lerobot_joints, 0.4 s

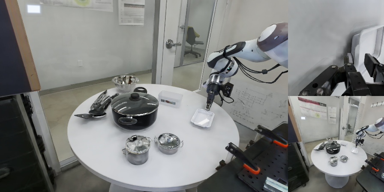R joints -49 88 30 -44 -7 82 -56, 507 -229 29, -37 71 -60, -25 55 80, 22. Camera 37 552 518, 74 -51 -45, -56 -83 3
{"j1.pos": -48.6, "j2.pos": 87.9, "j3.pos": 29.7, "j4.pos": -44.2, "j5.pos": -6.8, "j6.pos": 82.0, "j7.pos": -56.5, "grip.pos": 27}

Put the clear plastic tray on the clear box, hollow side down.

{"j1.pos": -47.7, "j2.pos": 89.4, "j3.pos": 29.6, "j4.pos": -40.6, "j5.pos": -6.2, "j6.pos": 80.8, "j7.pos": -56.8, "grip.pos": 27}
